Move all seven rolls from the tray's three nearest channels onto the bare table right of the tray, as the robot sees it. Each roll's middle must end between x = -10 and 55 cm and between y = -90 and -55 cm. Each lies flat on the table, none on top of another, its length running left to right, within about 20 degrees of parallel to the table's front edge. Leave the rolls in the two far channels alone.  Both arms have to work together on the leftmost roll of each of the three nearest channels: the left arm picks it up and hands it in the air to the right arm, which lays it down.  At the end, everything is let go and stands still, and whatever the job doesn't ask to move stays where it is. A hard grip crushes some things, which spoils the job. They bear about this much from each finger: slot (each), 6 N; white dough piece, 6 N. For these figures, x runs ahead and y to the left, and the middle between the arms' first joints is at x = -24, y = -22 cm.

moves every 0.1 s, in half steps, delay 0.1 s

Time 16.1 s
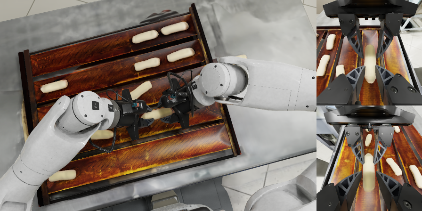C576 R504699292442580487478500598035e608615275 L497700291561578514522500402028e406668225

R500500500500500500495
R500500500500500500495
R500500500500500500495
R500500500500500500495
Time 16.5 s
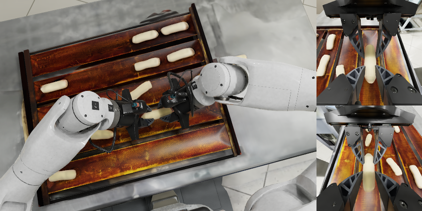C576 R504699292442580487478500598029e608615275 L497700291561578514522500402028e406668225

R500500500500500500495
R500500500500500500495
R500500500500500500509
hold
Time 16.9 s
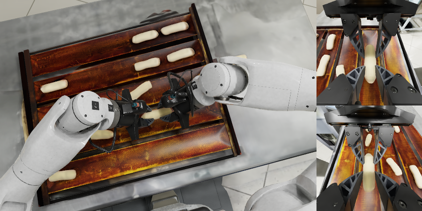C576 R504699292442580487478500598028e608615275 L497700291561578514522500402028e406668225

hold
hold
L500500500500500500522
L500500500500500500522
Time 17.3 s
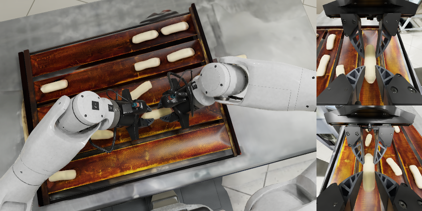C576 R504699292442580487478500598029e608615275 L497700291561578514522500402032e406668225

L500500500500500500514
hold
hold
hold
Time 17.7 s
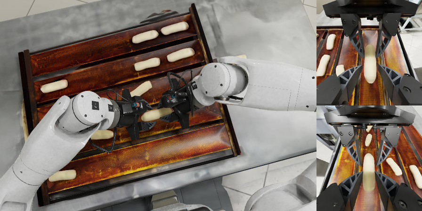C576 R504699292442580487478500598029e609615274 L497700291561578514522500402050e406668225

hold
R517500507 L486488498
R534500513499500502500 L473476494
R569502528499502504500 L438462489
R595502538499502504500 L412454487501502503500
R613502548500504506500 L385482487503508505500
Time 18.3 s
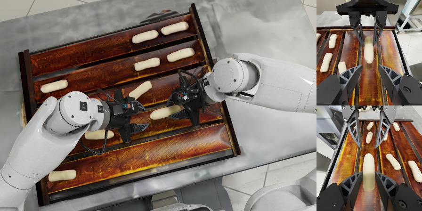C576 R513699295441579485476501597029e614617269 L490695289562578512521499402050e402664221

R619502548500502506500 L375510486502512507500
R623504549498504506500 L366532485497512510500
R622502551498504506500 L369532484497512510500
R624504552501504504500 L369532484500512508500
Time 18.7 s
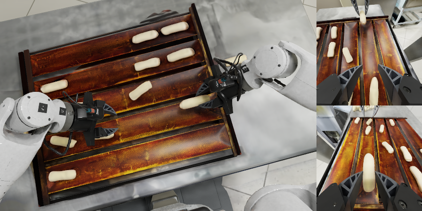C576 R537699303437576484475501597029e623623256 L466696285560580507510501400050e394654211

R625504550501504504500 L369532482500514508500
R623504549499504504500 L369532482498512508500e485460474
R625504550499504504500 L369530484498512508500e488464484
R622516547499502504500 L369528482499514510500
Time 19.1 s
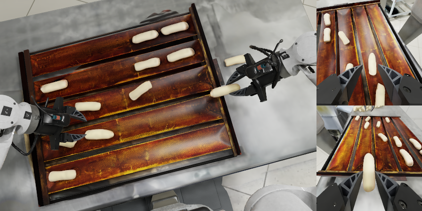C576 R561699313434574484476500597029e625626252 L441703282557582500498501400050e390647205

R620530544499502504500 L373528485500514508500
R602566536 L386540483500512508500
R585596529 L398548483500512508500
R551614512497500497500 L434544483498510506500
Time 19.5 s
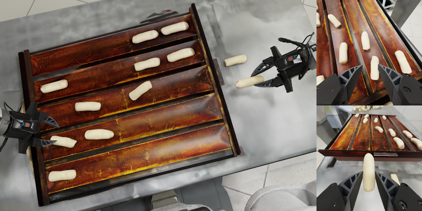C576 R582707321431571484476498597029e621626260 L417711278551585493486501401050e389644204

R526618504 L461534490499506504500
R509596497 L486518498
R507568498 L498506499e497486503
R501544503 Le496480501
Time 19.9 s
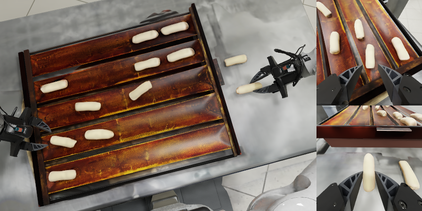C576 R587727322432571483476500597029e612632272 L411717276549586490482500402050e389643206

R502536501 L493494502
R499520502500500500522 L494494505
R499506502500500500522 L497496501
R500500500500500500514
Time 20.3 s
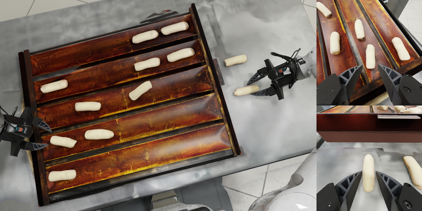C576 R587733322432571483476500597042e609637275 L410717276549587491482500402050e389642206

hold
hold
hold
hold
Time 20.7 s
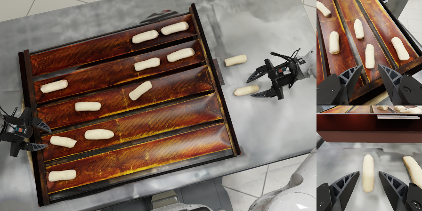C576 R587733322432571483476500597050e609636274 L410717276549587490482500402050e389641206

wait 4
R500480500
R500460500
R499422502504498495500
R498396499505492491500
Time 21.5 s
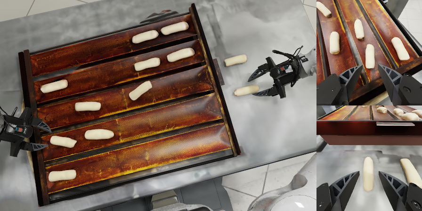C576 R588727322433572483476501597050e612632272 L410717276549587491482500402050e389641206

R467380506509490490500
R444384504509486486500
R405414502511484487500
R380446502511484487500
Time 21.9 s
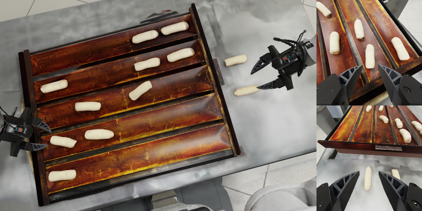C576 R581706322443580482469500595050e619622263 L410717276549587491482500402050e389641206

R365478495508484488500
R365496497508486488500
R366506494506486487500
R366508492505484485500
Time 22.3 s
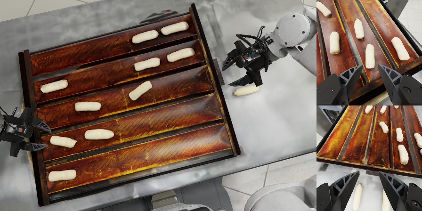C576 R555702323452586483461497592050e615616267 L410717276549587491482500402050e389641206

R366508494505484485500
R366508494506486487500
R364510493506486487500
R364510493505486485500
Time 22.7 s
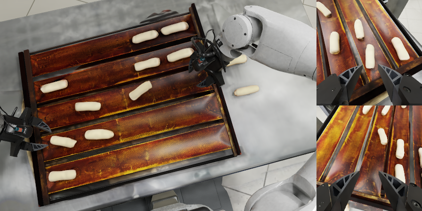C576 R529704323463591483453497588050e599611280 L410717276549587491482500402050e389641206

R365512495505486485500
R365516497506486487500e381512551
R376530495506488487500e384526541
R383542491506488487500
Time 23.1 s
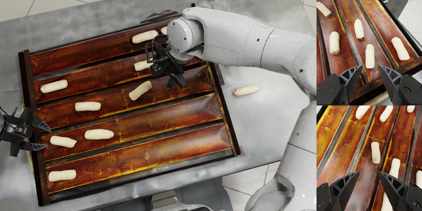C576 R502707322474595484446499584050e577610291 L410717276549587491482500402050e389641206

R419542491505490491500
R446536491502494494500
R478520497
R490508497
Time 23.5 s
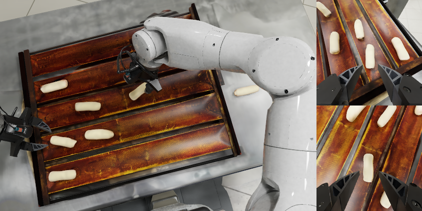C576 R488714321480597485441500581050e561615295 L410717276549587491482500402050e389641206

hold
hold
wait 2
R499512496 L509514499
R499526491500504500500 L516528497
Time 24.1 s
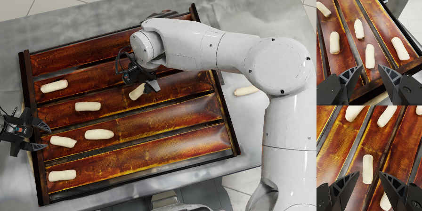C576 R487715321480597485441500581050e560616295 L411717276549587491482500402050e389641206

R497536491500504500495 L522540490500500500495
R495538488500500500495 L526542489498500499495
R494532492501498498495 L523536488497500501495
R495528496501500498495 L519530493498500499495
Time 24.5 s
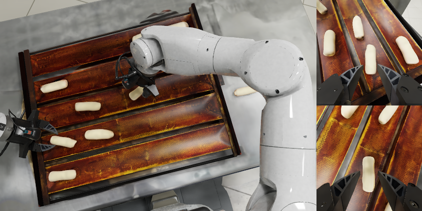C576 R486721319480597486442500582046e559619295 L414724275549587492482501402045e389643206

R498516499500500500495 L510518495498502499495
R502506501500500500495 L503510497498502499495e500494506
R501502503500500500495 L501504498500500500495e499492504
R502502501500500500495 L500502500499500502495
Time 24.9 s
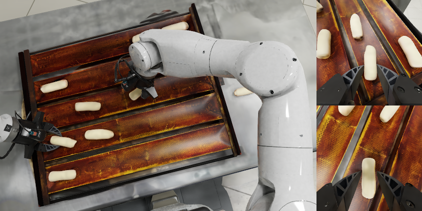C576 R486724318480597486442500582040e558620296 L416726275550586491482501402039e389643206

R502502501500500500495 L499502497499500502495
R502500501500500500495 L499502497497500501495
R502500501500500500495 L501502498498500499495
R502500501500500500495 L500502500500500500495
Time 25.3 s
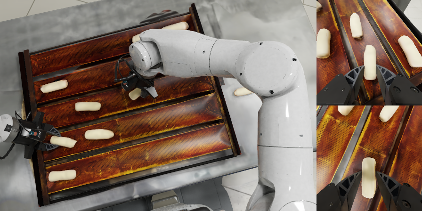C576 R486724319480597486442500582034e558620296 L416727275549587491482500402032e389642206

R502500501500500500495 L501502498500500500495
R502500501500500500495 L501502498500500500495
R502500501500500500495
R500500500500500500509 L500500500500500500509
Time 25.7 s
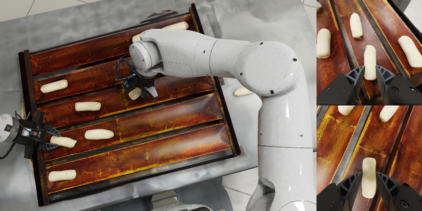C576 R486724319480597486442500582032e558620296 L416727275549587491482500402029e389642206

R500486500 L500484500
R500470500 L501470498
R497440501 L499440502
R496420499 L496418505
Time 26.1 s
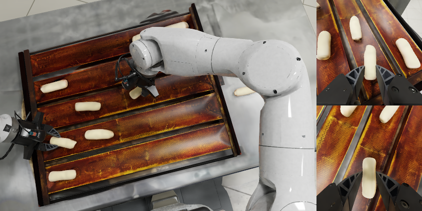C576 R486720319481597486442500582032e559618295 L417723273549586490482499402030e389641206

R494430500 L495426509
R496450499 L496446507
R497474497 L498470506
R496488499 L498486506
